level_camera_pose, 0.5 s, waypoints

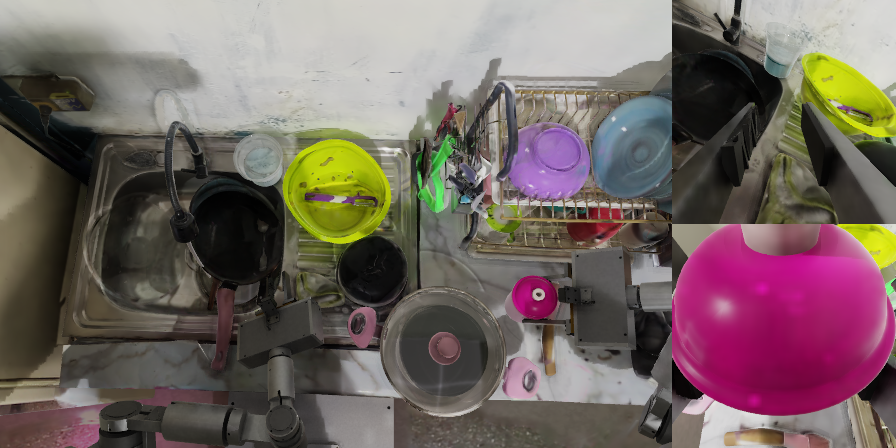R 361 987 121, -74 67 5, 10 3 99, 68. L -120 1099 176, -10 46 88, 89 -35 28, 30. Camera 1362, 0 96 26, 100 0 0
R590747280426567505510503599068 L470775294490546588589465528030

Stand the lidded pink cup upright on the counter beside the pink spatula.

R629773268420560505507501600056 L444791297471574560572476565029
